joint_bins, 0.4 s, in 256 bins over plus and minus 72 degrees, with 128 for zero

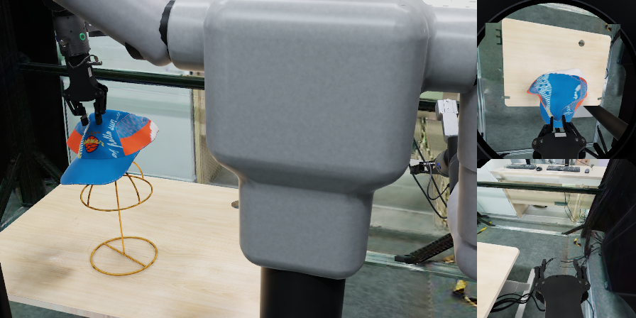R joints 7 8 -2 -85 2 36 9, 575 -215 180, 81 12 -57, 15 -99 0, 70. L joints -16 124 41 -105 -111 62 -14, 243 495 363, 1 -11 -99, 9 -99 11, 22. Camera -709 -101 781, 87 25 -43, 28 -96 0

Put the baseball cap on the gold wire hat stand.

128 128 128 128 128 128 128 255 137 125 120 128 117 129 144 42
